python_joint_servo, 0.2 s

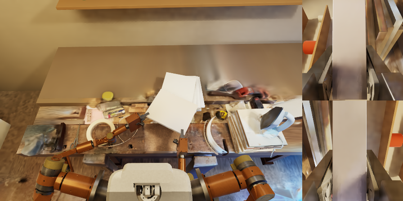R joints 71 -108 -123 -119 -89 42 -20, 320 -200 228, 100 -9 -1, 1 0 100, 18. L joints 65 77 -35 -99 53 13 4, 446 23 228, 53 -85 0, 0 0 -100, 18. Camera -88 -22 1299, 52 2 -85, 0 -100 -2
right.servo_j([1.246, -1.877, -2.145, -2.077, -1.560, 0.733, -0.348])
right.gripper.move(0.018)
left.servo_j([1.126, 1.351, -0.605, -1.723, 0.927, 0.226, 0.072])
left.gripper.move(0.018)

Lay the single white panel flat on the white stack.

right.servo_j([1.268, -1.890, -2.117, -2.072, -1.533, 0.718, -0.373])
right.gripper.move(0.000)
left.servo_j([1.103, 1.359, -0.620, -1.689, 0.919, 0.196, 0.063])
left.gripper.move(0.000)
